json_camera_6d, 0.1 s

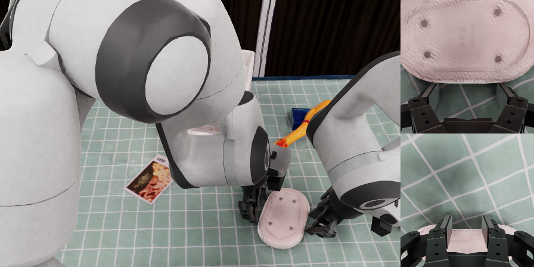R 258 199 858, -33 54 78, -40 66 -63, 36. L 139 176 910, 23 74 63, -39 66 -64, 66. Camera 795, 1 -69 -72
{"right": {"position": [0.258, 0.199, 0.858], "rotation": [0.853, 0.523, 0.005, -0.403, 0.663, -0.631], "gripper": 0.036}, "left": {"position": [0.139, 0.176, 0.910], "rotation": [0.891, 0.103, -0.442, -0.393, 0.662, -0.638], "gripper": 0.066}}

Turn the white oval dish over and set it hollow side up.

{"right": {"position": [0.248, 0.188, 0.852], "rotation": [0.815, 0.572, 0.089, -0.396, 0.663, -0.635], "gripper": 0.036}, "left": {"position": [0.145, 0.178, 0.906], "rotation": [0.893, 0.106, -0.437, -0.392, 0.663, -0.638], "gripper": 0.066}}
